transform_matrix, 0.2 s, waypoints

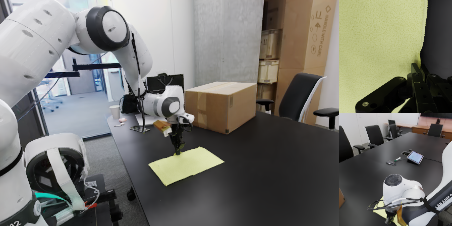R 560 325 20, -1 -2 -100, -6 100 -2, 7. Camera 224 -429 495, 36 88 -30, 92 -40 -7
matrix: -0.998 -0.063 -0.007 0.560 -0.063 0.998 -0.016 0.325 0.008 -0.016 -1.000 0.020; gripper: 0.007

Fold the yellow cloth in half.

matrix: -0.998 -0.060 0.000 0.563 -0.060 0.998 -0.001 0.328 0.000 -0.001 -1.000 0.023; gripper: 0.000
